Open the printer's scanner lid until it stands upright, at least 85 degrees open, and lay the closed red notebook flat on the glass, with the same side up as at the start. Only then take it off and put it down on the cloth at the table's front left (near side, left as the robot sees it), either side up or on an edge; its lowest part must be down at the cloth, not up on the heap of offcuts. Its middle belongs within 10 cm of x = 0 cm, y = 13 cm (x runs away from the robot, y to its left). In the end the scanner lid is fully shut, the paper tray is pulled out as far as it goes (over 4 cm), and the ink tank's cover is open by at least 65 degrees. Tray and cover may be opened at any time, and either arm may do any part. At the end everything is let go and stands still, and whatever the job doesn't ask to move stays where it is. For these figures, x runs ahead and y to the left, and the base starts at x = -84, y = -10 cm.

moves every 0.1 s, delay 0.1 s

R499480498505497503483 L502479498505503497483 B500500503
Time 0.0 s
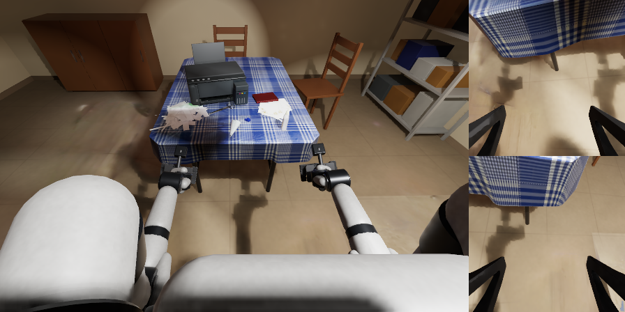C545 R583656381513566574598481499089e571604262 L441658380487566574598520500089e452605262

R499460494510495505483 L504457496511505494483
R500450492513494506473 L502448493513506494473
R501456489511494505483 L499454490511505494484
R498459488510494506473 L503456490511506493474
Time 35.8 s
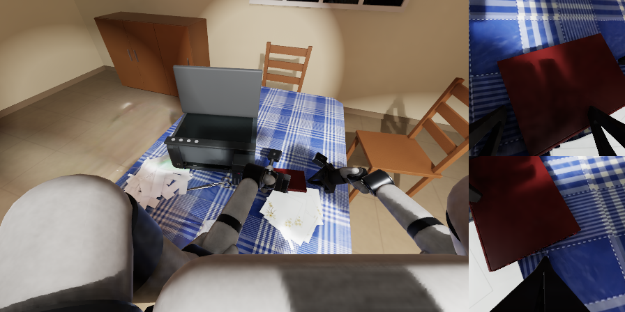C545 R575657370443573537554499584000e598587267 L542654370548574548584479449087e481602275

L500498499
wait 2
R497500501 L504499499
R492500501 L509499498
R487500501 L515499498
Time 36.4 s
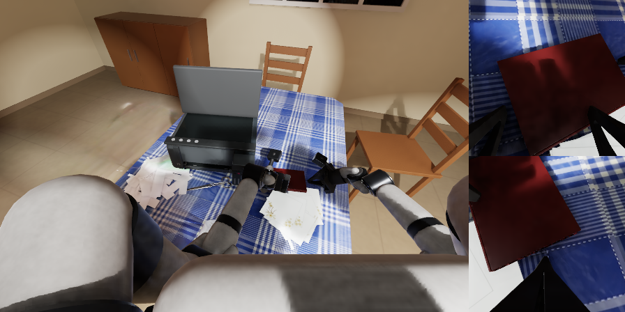C545 R575657370443573537554499584000e598587267 L542654370548573548584479449087e481602275

R484501501 L517499498
R486499500 L515497499
R487497499 L512495498
R486492498 L513491498
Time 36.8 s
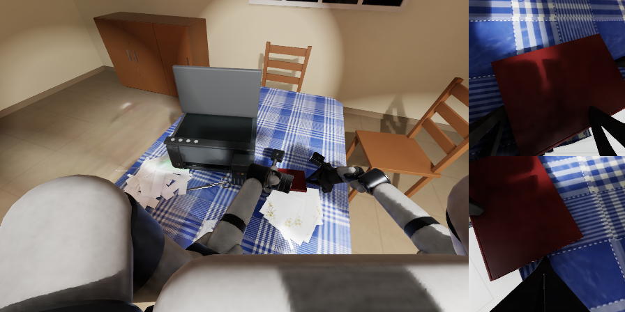C545 R573657371445575538555498583000e598587267 L544655370545574549585481450088e483601276

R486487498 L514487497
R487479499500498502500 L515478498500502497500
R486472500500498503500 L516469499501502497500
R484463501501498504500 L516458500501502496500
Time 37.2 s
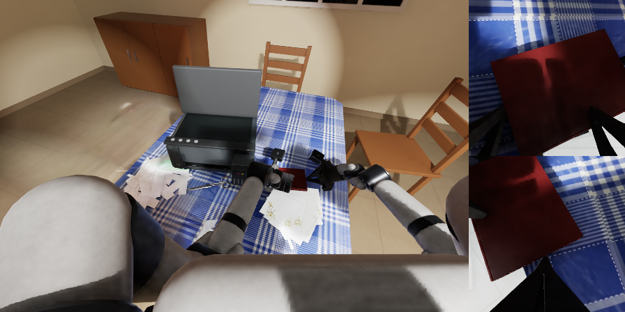C545 R573652371447576537556498583000e599586266 L543652370544576548585482451088e483601276

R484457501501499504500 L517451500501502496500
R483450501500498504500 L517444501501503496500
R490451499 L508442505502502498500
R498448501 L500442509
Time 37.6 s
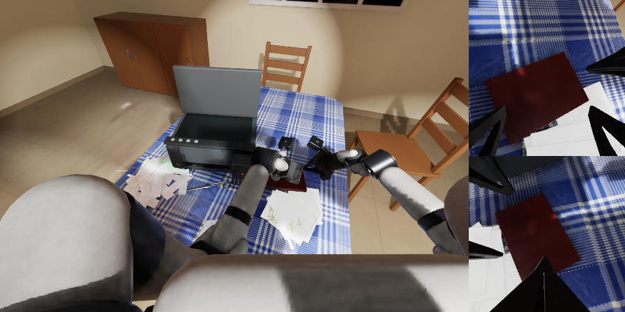C545 R566636371443574537554499584000e603583265 L548636368548575546583479448088e485600277

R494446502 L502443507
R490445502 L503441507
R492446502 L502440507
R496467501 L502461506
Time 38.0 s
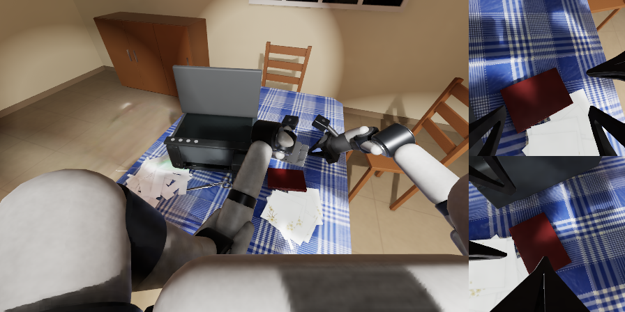C545 R564615372444574537555500584000e607577267 L548616370547575546583480448088e488596282

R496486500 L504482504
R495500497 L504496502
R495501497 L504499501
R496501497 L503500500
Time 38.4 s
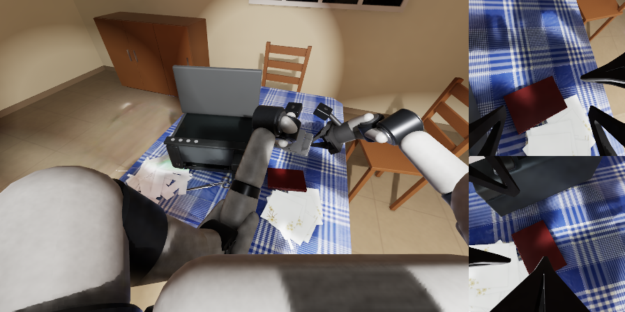C545 R563608373444574538554498584000e608574269 L549608371548574548583480448088e490594284

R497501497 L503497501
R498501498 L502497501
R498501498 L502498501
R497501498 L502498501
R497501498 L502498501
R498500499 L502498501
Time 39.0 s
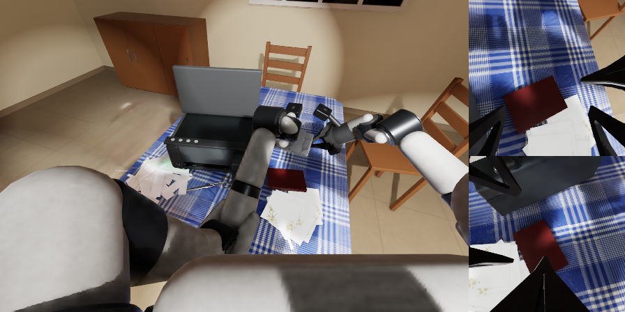C545 R563609372444574537555499584000e608574269 L549608371548574548583480448088e491594284

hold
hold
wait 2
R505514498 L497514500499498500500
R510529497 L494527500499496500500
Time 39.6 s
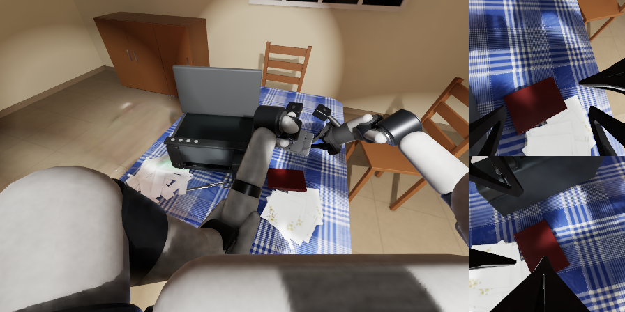C545 R562609372444574537554499584000e608574268 L549608372548573549583480449088e491594284

R511530497 L494531498498496501500
R513532498 L492533498498496502500
R512531500 L491534500498496501500
R513527501 L491531499498496501500
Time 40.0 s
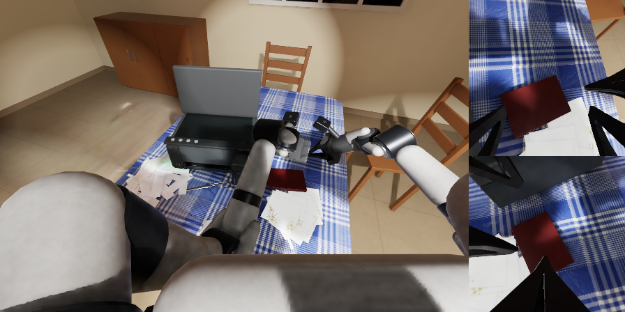C545 R565620371442573536554501584000e607577266 L549617372547573550585478453088e491597280

R512531497 L490532498498496502500e503507487
R511528499501501499500 L492530499499496501500
R512528499 L496529497498497500500
R507518499 L498516498
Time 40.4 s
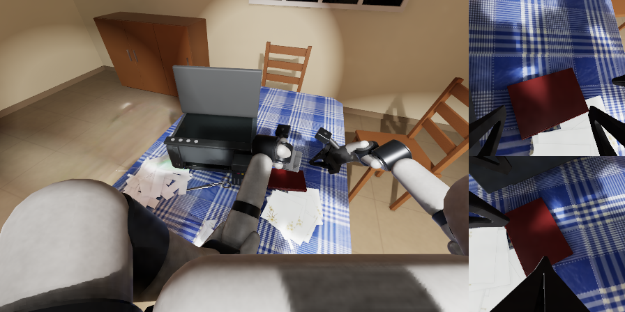C545 R569631370442573536554501584000e606580265 L545630372541575552589480458088e491599276

R506513501 L497512499499498500500
R507512502 L496514500
R508514501 L496517499499498500500
R507511502 L496514499
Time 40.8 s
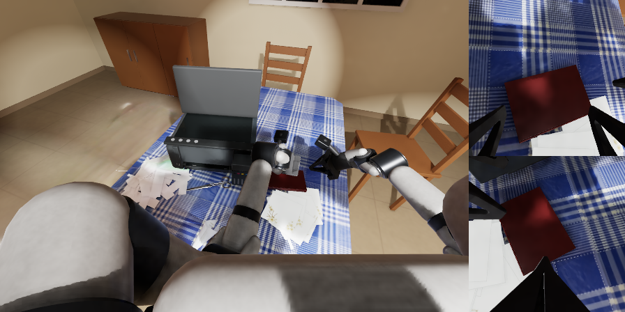C545 R571637370442573536555502584000e604582264 L545634372541575552589478460088e492600275

R505510501 L496511499499499501500
R505509500 L496510499e507501495
R505508501 L496510499499499501500e508501494
R506509501 L500508498
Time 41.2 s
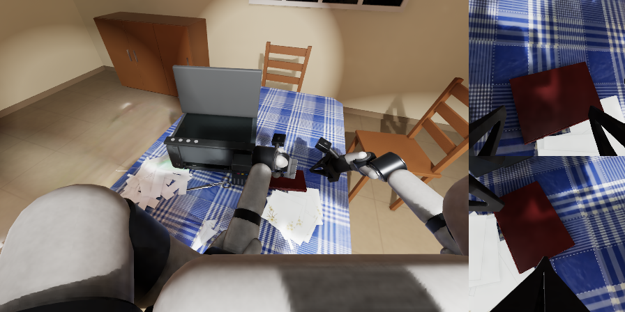C545 R572640370442573536555501584000e604583264 L543639372539576552590480462088e493600274

R506510500 L500506500499499499500
R504505501 L499504500
R502503501 L500503499
R502502501
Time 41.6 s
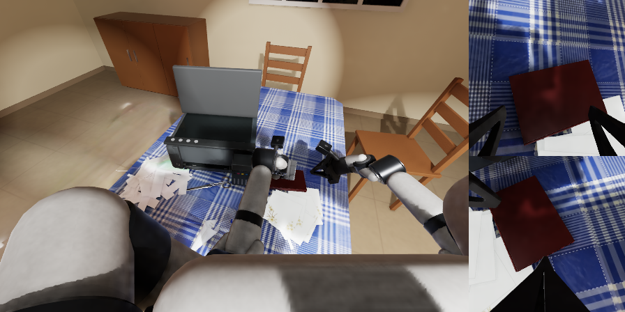C545 R573642370442573537555501584000e603583264 L543640372539576552591479463088e494601273

R502502501
R503502501
R503502501
R502501501
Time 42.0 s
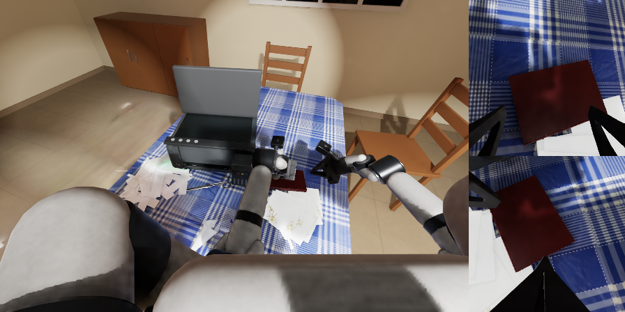C545 R573642370443573537555501584000e603583264 L543640372539576552591479463088e494601273

hold
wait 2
R501511500500499499500 L500509499
R501519500 L499517498
R501520499499499500500 L498520497500500500500
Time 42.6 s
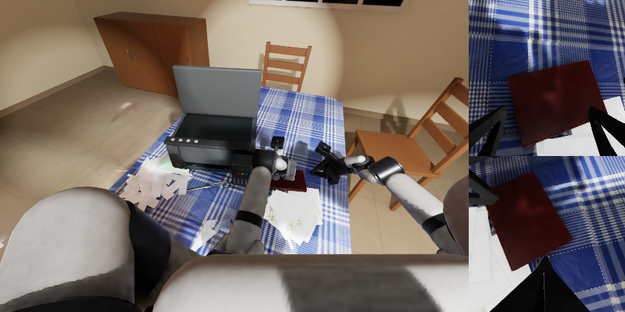C545 R574645370444574537554499584000e602584265 L543642372539576552590478463088e494601273

R499508501 L498512498
R499505502 L497511498
R500505503501498500500 L498511498
R500508501 L497512498
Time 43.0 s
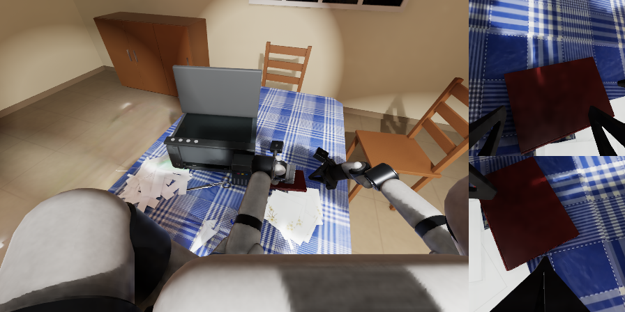C545 R574651370443574536553500585000e600586266 L544646372540575553590478463088e494601272

R500507501 L497511498
R499505502 L497509498
R499504502500498501500 L498509498
R499505501 L497510498
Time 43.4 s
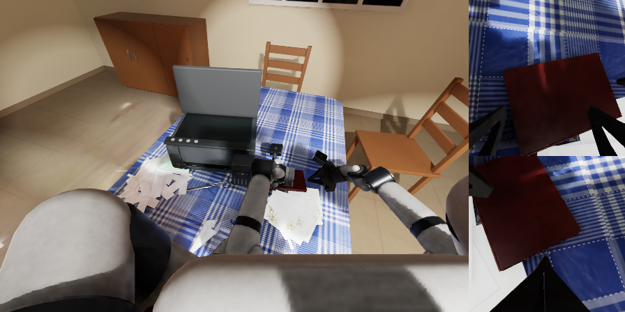C545 R574654370443574536553499585000e599586267 L544649372540575553590478463088e493601272

R499503500 L497509498
L497505498
R499498501 L498503499
R500498501 L498502499
